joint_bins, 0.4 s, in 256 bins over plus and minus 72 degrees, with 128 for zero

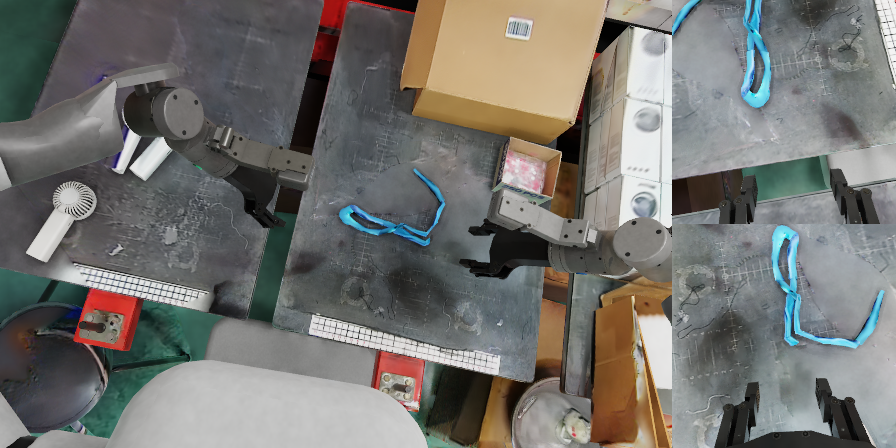R joints 82 81 -104 -105 39 13 52, 349 -241 99, 10 58 -81, 99 -16 0, 48. L joints -89 52 108 -103 -48 23 -45, 366 63 93, -7 -58 -81, -99 11 0, 61. Camera 133 10 867, 27 -4 -96, 17 -98 9

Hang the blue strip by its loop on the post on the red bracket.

110 103 145 135 122 147 121 170 128 128 128 128 128 128 128 217
